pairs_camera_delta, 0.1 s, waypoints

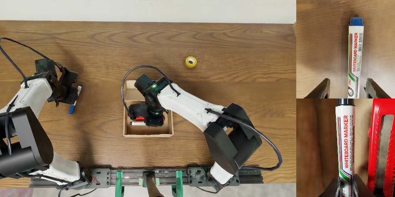R 6 100 750, -19 55 81, -3 -83 56, 14. L -333 -7 789, 0 14 99, 97 22 -3, 41. Camera 788, 3 -33 -94

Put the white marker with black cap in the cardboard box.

R: position x=+7 y=+13 z=+16 rotation rx=-2.2 ry=+0.7 rz=+0.6 grip=-14 | L: position x=+5 y=+18 z=+12 rotation rx=-2.0 ry=+0.4 rz=-0.2 grip=+1
